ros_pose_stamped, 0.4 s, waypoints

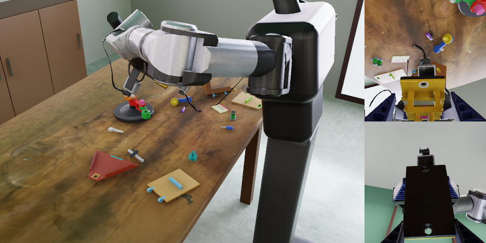R 365 55 251, 11 98 14, -96 14 -23, 48. L 378 134 250, 8 -61 -79, 96 -16 22, 56. Camera -241 1130 788, 40 -76 -51, -88 -47 0
right_pose: {position: {x: 0.3648, y: 0.0552, z: 0.2514}, orientation: {x: -0.492, y: 0.436, z: 0.433, w: 0.617}}
right_gripper: {position: 0.0482}
left_pose: {position: {x: 0.3785, y: 0.1342, z: 0.2501}, orientation: {x: 0.742, y: 0.585, z: -0.167, w: 0.281}}
left_gripper: {position: 0.0563}

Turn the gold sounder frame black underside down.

right_pose: {position: {x: 0.3648, y: 0.0552, z: 0.2512}, orientation: {x: -0.491, y: 0.436, z: 0.434, w: 0.617}}
right_gripper: {position: 0.0043}
left_pose: {position: {x: 0.3803, y: 0.1228, z: 0.2345}, orientation: {x: 0.742, y: 0.585, z: -0.169, w: 0.280}}
left_gripper: {position: 0.0568}
